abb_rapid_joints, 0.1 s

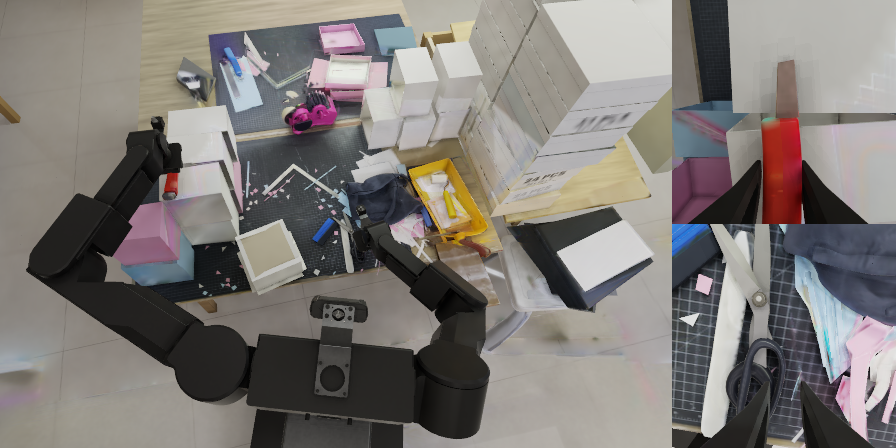R joints -40 17 64 -75 -46 -23 66, 482 -63 47, 25 13 -96, 44 -90 0, 22. L joints 90 -65 -89 81 90 30 -76, 498 483 354, 24 6 -97, 25 -97 1, 29. Camera -84 -2 1266, 45 3 -89, 10 -99 2
T_ROB_R: MoveAbsJ [-39.9,17.2,64.2,-75.4,-45.9,-23.3,66.4], vmax, fine, tool0;
T_ROB_R: g_MoveTo 22.4;
T_ROB_L: MoveAbsJ [90.2,-65.3,-89.1,81.1,89.7,30.0,-76.5], vmax, fine, tool0;
T_ROB_L: g_MoveTo 28.5;

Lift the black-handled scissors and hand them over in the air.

T_ROB_R: MoveAbsJ [-40.2,17.0,64.5,-74.5,-45.9,-22.2,66.3], vmax, fine, tool0;
T_ROB_R: g_MoveTo 21.9;
T_ROB_L: MoveAbsJ [89.7,-65.4,-89.2,81.8,89.5,31.0,-75.9], vmax, fine, tool0;
T_ROB_L: g_MoveTo 21.9;
